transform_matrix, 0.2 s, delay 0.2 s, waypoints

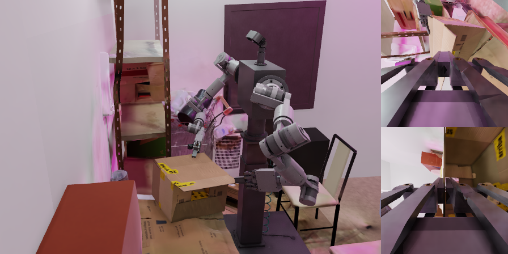R 321 138 286, 26 96 -5, 12 -8 -99, 2. L 153 450 308, 64 -69 -34, -18 29 -94, 0. Camera 514 1774 1060, -10 -93 -34, -99 11 0
right matrix: 0.959 0.120 0.258 0.321 -0.249 -0.083 0.965 0.138 0.138 -0.989 -0.050 0.286; gripper: 0.002
left matrix: -0.746 -0.176 0.642 0.153 -0.662 0.293 -0.690 0.450 -0.067 -0.940 -0.335 0.308; gripper: 0.000

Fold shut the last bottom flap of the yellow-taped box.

right matrix: 0.958 0.126 0.256 0.318 -0.247 -0.082 0.965 0.140 0.142 -0.989 -0.048 0.283; gripper: 0.000
left matrix: -0.742 -0.178 0.646 0.169 -0.667 0.292 -0.686 0.428 -0.066 -0.940 -0.336 0.308
